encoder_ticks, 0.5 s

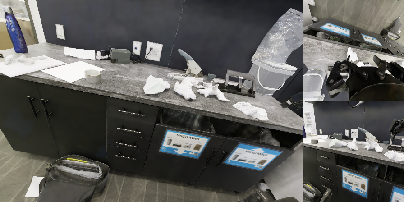R joints -10 11 -35 -128 48 143 -84, 452 -377 147, 41 8 -91, -4 100 6, 88. Camera 122 342 365, 81 -25 -53, -18 -97 18
1930,2175,1654,587,2599,3679,1095,88

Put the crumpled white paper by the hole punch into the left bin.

1754,2383,1765,747,2931,3583,732,88
